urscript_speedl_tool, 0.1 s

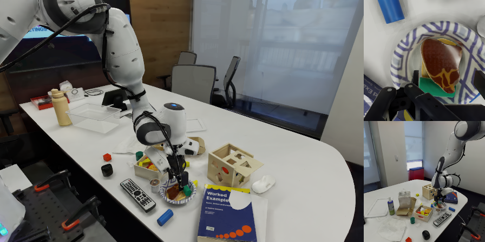R -29 593 640, -1 100 0, -54 0 84, 75. Camera 659, 0 43 90, 100 1 0

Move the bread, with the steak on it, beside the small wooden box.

speedl(in_tool([-0.002, -0.001, 0.028, 0.00, 0.00, 0.00]), a=5)
rq_move(41)
